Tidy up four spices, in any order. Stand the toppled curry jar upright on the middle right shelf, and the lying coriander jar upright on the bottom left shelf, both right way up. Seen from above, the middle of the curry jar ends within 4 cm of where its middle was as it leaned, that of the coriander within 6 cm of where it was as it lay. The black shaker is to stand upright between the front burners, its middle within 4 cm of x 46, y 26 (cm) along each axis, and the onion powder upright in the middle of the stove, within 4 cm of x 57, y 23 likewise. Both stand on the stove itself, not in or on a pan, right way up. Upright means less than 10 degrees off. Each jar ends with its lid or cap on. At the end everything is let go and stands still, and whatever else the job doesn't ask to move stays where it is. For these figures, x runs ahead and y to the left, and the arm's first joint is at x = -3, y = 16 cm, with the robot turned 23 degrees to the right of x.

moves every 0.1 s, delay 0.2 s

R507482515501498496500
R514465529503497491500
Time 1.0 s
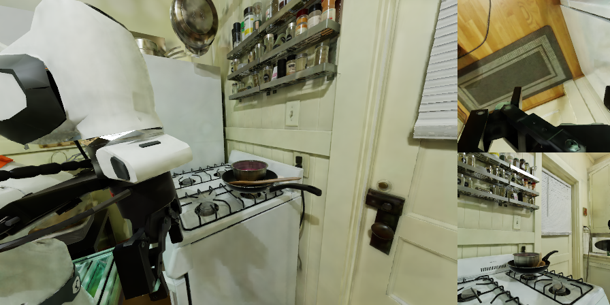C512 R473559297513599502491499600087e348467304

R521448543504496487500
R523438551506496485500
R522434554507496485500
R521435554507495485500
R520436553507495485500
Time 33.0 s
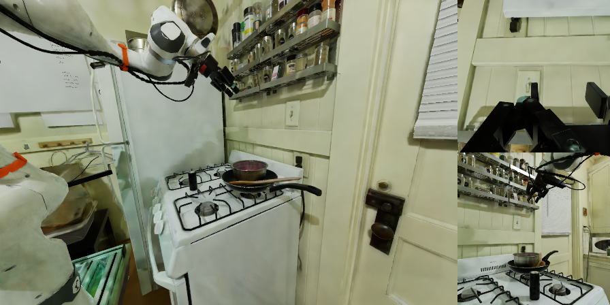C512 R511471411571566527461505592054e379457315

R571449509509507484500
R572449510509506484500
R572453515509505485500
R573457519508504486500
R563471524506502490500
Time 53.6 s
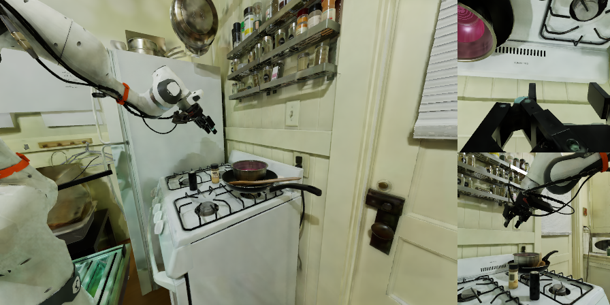C512 R479512444552575541438499579058e383457318

R521436527505501493500
R523437529505501493500
R525437530505501493494
R525437531506501493494
R525437532506501493494
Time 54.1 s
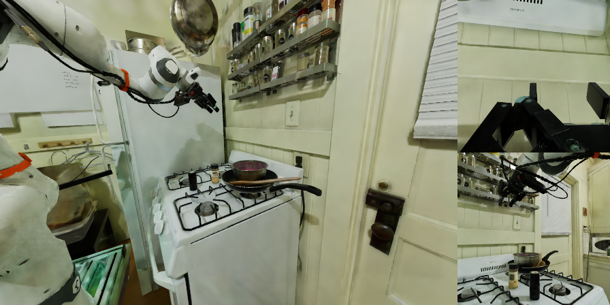C512 R484484451561564547439501579056e384457320

R526437532506501494500
R526437532506501494500
R527436533506501494500
R532441535506501494500
R536446537505500495500
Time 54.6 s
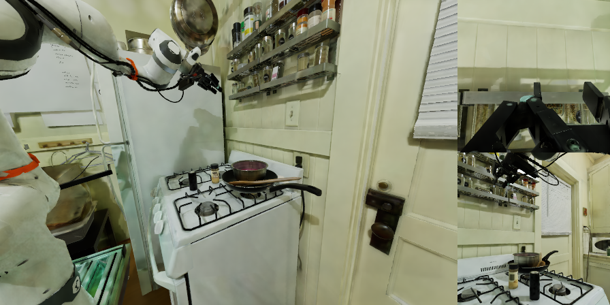C512 R490458460569551551440501580049e392458326

R537465534503500498500
R534483531
R528496527
R522501524
R517502520
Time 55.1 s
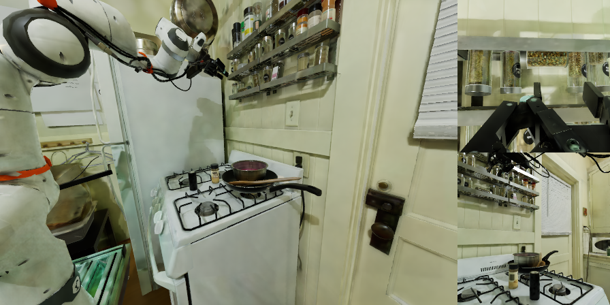C512 R500440467573543553442500581049e403461336

R513502517
R512503515
R511504514
R511505514
R509506513
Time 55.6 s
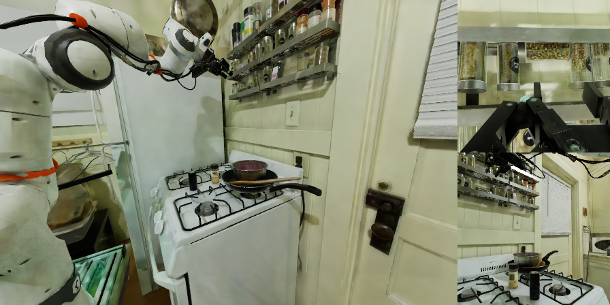C512 R505438471573543553442499581049e410465342

R507508511498498500500
R505508510498498500500
R503509508498498500500
R503508508498498500500
R502508508498498500500
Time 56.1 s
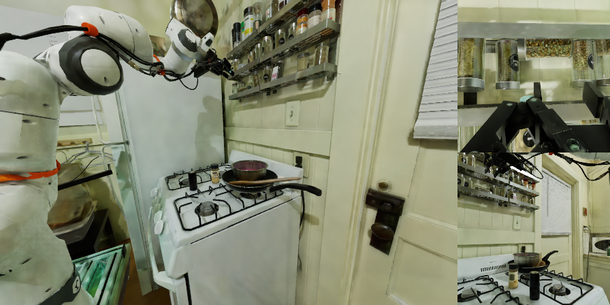C512 R507437472573543553442499581049e412467344

R502507507
R502505505
R502502502
hold
hold
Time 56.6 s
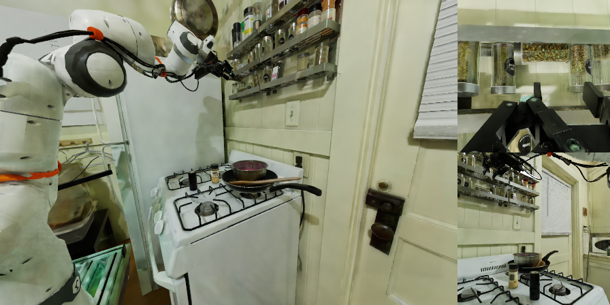C512 R508439475572544554440500580049e413468345

hold
hold
hold
hold
hold
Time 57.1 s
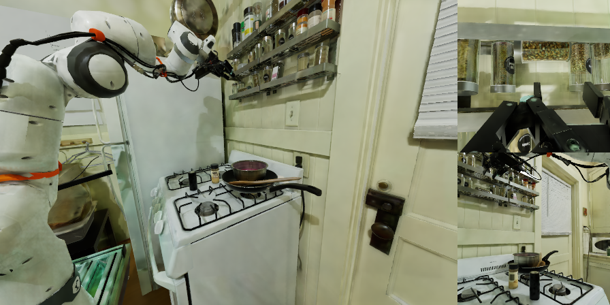C512 R508439475572543554440500580049e413468346

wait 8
R506503503504498495486
R513506506508496489486
R520509509512494483479
R524514507514494480488
R526516507514494480481
R524517510513493482488
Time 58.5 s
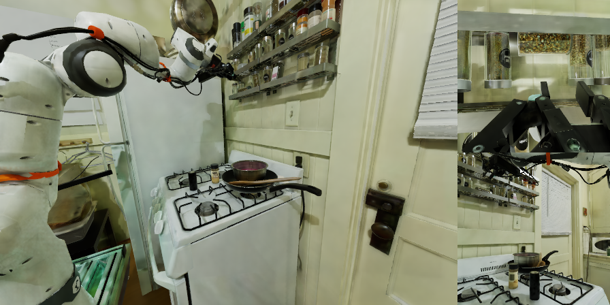C512 R512439478574531560437500578031e414468345

R522515515509494487490
R520513522506494492500
R518509529504495495500
R519503533504496496500
R517504530503496496500
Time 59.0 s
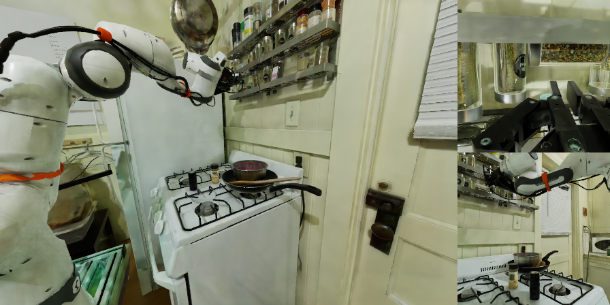C512 R524445479575512565434503575014e420471345

R516508526502497497500
R511513520502497497500
R506515515502497498500
R503521513501497498500
R501527511
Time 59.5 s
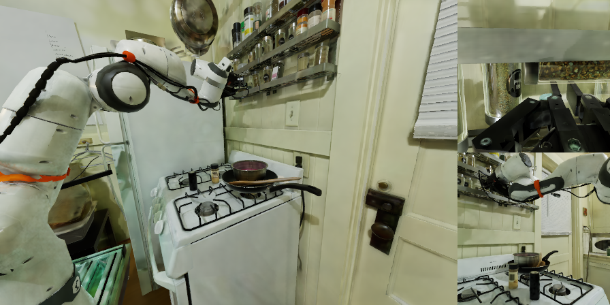C512 R529448485574510566434502575014e426477352

R496527510
R492527509
R492527509
R489527509498498501500
R486527508498498501500
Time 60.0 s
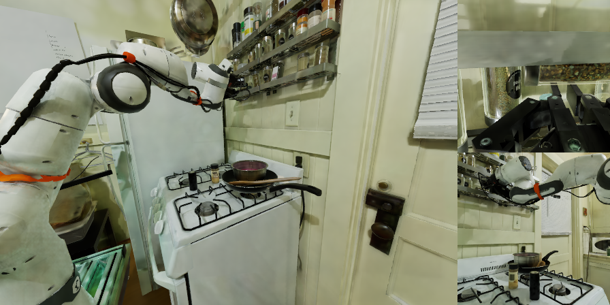C512 R530448485575506566433502575014e426478352

R485527508498497501500
R484527506497497502500
R483527505497497502500
R483527504497497502500
R485527504497497502500
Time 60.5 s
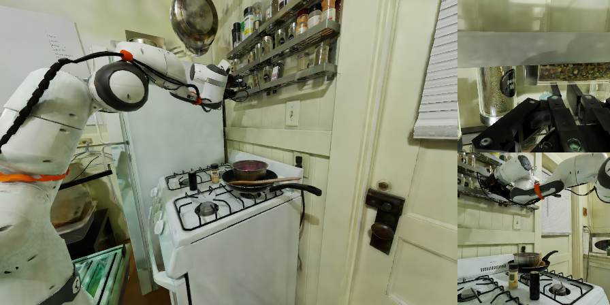C512 R528448486575505566434502575014e425477353

R487527504497497502500
R489527505497497502500
R490527505497497502500
R490527505497497502500
R491527505497497502500
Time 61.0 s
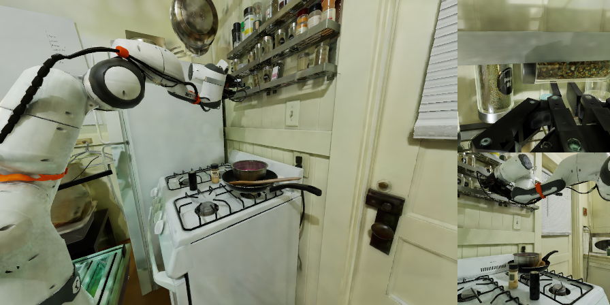C512 R526448486575505566434502575014e423476352

R491527505497497502500
R491527506497497502500
R493516504498498502500
R496505502499499501500
R499497501500501502511
R502489500502504503511
R504490501505507504539
R504494504507509506531
R503500507507508506530
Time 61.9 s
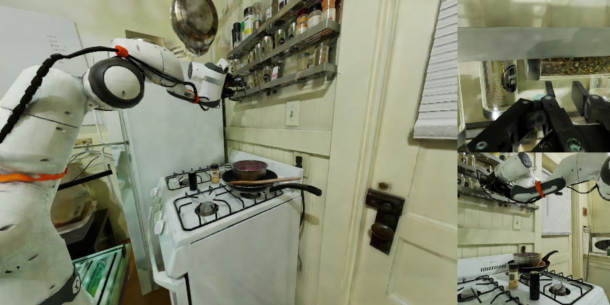C512 R527446484577506564436500577026e423476352

R505503509508509506540
R508505509509510506540
R509505510509509505535
R507504510507506503527
R504502510505503500519
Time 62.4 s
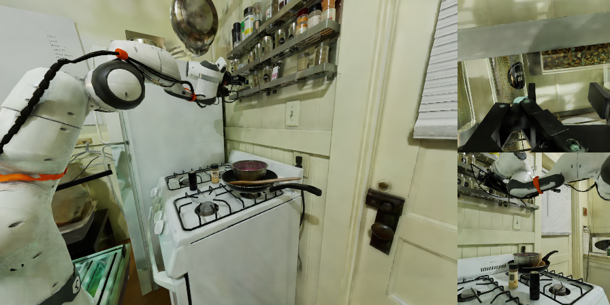C512 R529445484584508554447488584064e421476354

R504501508503501499510
R503501507
R502501507
R502502507
R501502507
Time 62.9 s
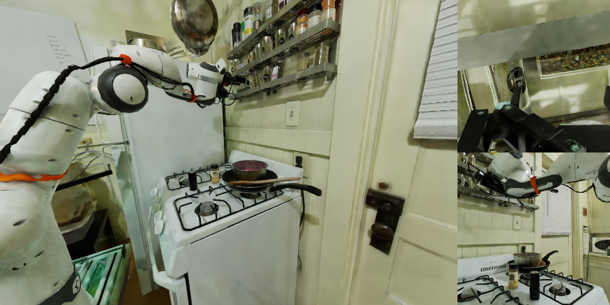C512 R530446484586509551451483585087e422478357

R500502505
R500500503
hold
hold
hold
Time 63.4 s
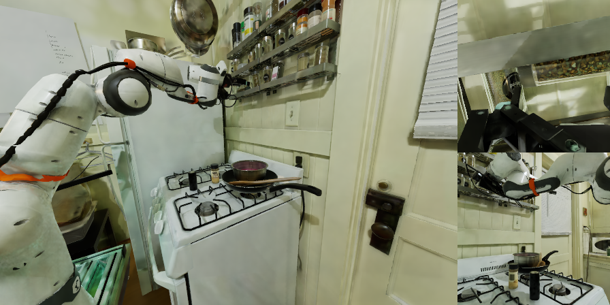C512 R530446486586507551451483585087e423480358

hold
hold
hold
hold
hold
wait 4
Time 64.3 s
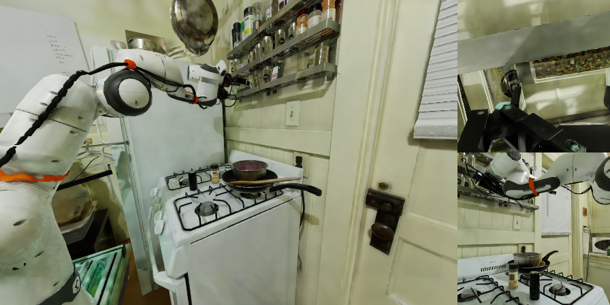C512 R530446486586507551451482585087e423480358

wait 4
R500505499
R500508499
R500509499
R499508499
R498505500
R497502501
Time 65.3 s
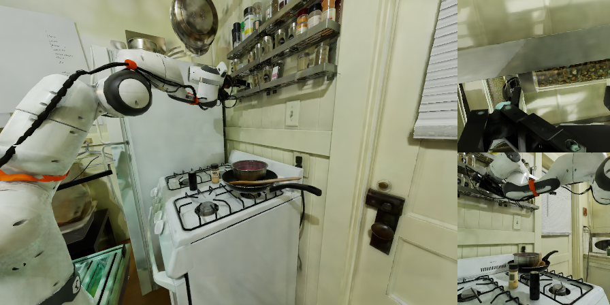C512 R531448487586507551451484586087e423480358

R495500502
R494499503
R494503504
R495508504
R497514504
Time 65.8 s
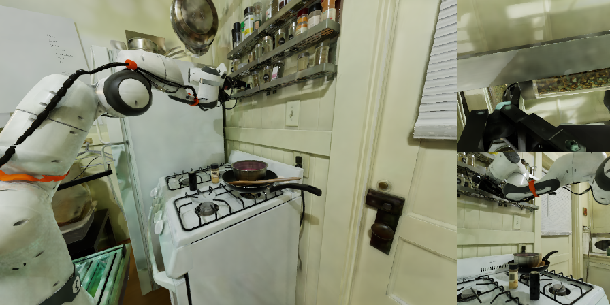C512 R531450487586508551451484586087e423480358

R498520504
R498527504
R498535505
R497541505
R497547506498498503500
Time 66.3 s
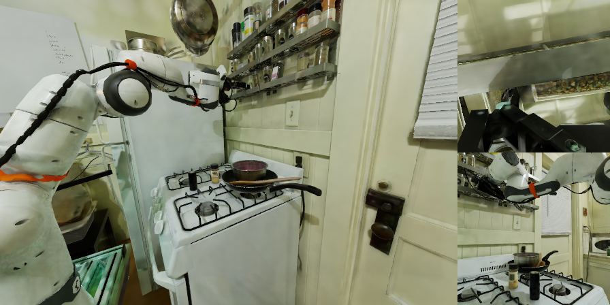C512 R530450487586504550451483586087e422480359

R496547508497498504500
R495547511496498504500
R494546514495498504500
R493546516494498504500
R492544518491498503500
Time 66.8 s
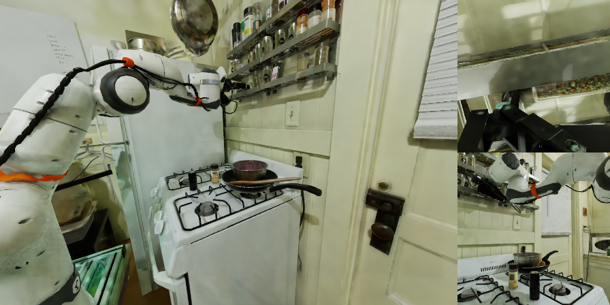C512 R530450487587501550451482585087e422479358

R492543519488498501500
R493540520485498500500
R494538521483498499500
R494536523482498498500
R494534524482498498500
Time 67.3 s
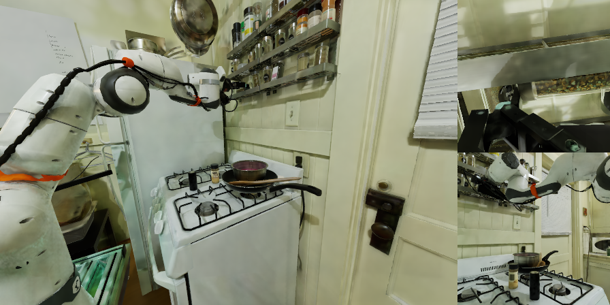C512 R529449487587500550450489586087e421479359

R494533525482498498500
R495532525482497498500
R496531524482497497500
R497531523483497497500
R498531523483498497500
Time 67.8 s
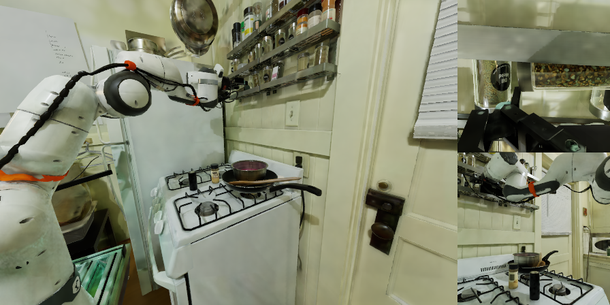C512 R528447489587501550450509586087e422481360

R498531522483498498500
R499532520484499498500
R500532518484499498500
R502532514487499499500
R505533510488499500500
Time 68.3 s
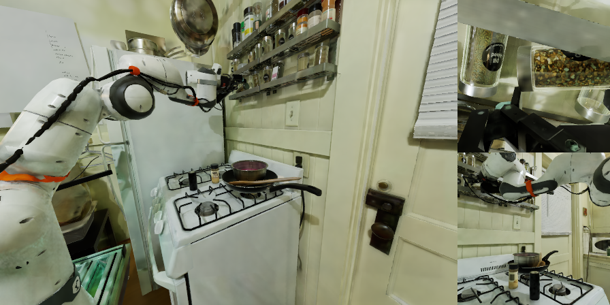C512 R526445492586501551451528583087e422482362

R507533507489500501500
R509533505489500501500
R510533503490500501500
R511533501490500501500
R512532500490500501500
